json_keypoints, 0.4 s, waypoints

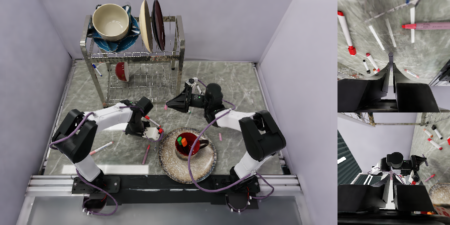R 290 -10 230, 21 98 -2, -3 -2 -100, 10. L 237 158 42, 0 -8 -100, -96 29 -2, 10. Camera -184 8 956, 51 -2 -86, -1 -100 2
{"right": {"points": [265.3, -127.0, 232.6, 290.5, -9.3, 245.3, 289.7, -9.8, 215.1]}, "left": {"points": [236.5, 167.0, 161.2, 222.1, 162.2, 41.2, 251.2, 153.4, 41.9]}}

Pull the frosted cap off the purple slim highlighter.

{"right": {"points": [265.4, -127.0, 232.5, 290.3, -9.4, 240.2, 289.8, -9.7, 220.2]}, "left": {"points": [240.4, 170.7, 135.6, 231.1, 173.9, 15.6, 250.4, 168.9, 15.6]}}
